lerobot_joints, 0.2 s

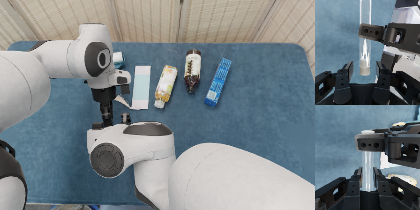R joints 22 12 17 -136 -65 160 -41, 437 102 132, 46 2 -89, 89 5 46, 19. L joints 7 27 -15 -108 -3 94 23, 442 166 136, -66 -7 -75, -72 -23 65, 42. Camera 222 -7 858, 39 2 -92, 4 -100 0
{"right_j1.pos": 22.0, "right_j2.pos": 12.4, "right_j3.pos": 16.6, "right_j4.pos": -135.9, "right_j5.pos": -64.8, "right_j6.pos": 159.6, "right_j7.pos": -41.2, "right_grip.pos": 22, "left_j1.pos": 7.3, "left_j2.pos": 27.0, "left_j3.pos": -14.7, "left_j4.pos": -108.3, "left_j5.pos": -3.0, "left_j6.pos": 94.4, "left_j7.pos": 23.2, "left_grip.pos": 49}

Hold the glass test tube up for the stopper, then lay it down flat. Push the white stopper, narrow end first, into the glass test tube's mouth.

{"right_j1.pos": 22.0, "right_j2.pos": 12.5, "right_j3.pos": 16.5, "right_j4.pos": -136.0, "right_j5.pos": -64.8, "right_j6.pos": 159.6, "right_j7.pos": -41.2, "right_grip.pos": 0, "left_j1.pos": 7.5, "left_j2.pos": 26.8, "left_j3.pos": -14.6, "left_j4.pos": -107.9, "left_j5.pos": -2.1, "left_j6.pos": 93.8, "left_j7.pos": 24.0, "left_grip.pos": 49}
